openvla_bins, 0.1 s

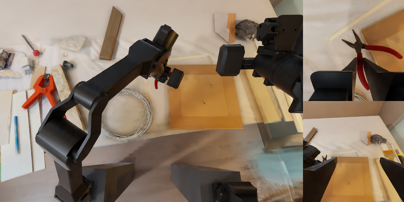R 234 -119 408, 1 -51 86, 100 -1 -1, 86. L 26 -103 644, 16 1 99, 89 43 -15, 9. Camera 626, 0 -33 -95

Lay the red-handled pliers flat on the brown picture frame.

128 128 128 128 128 128 255 147 136 128 128 131 132 0
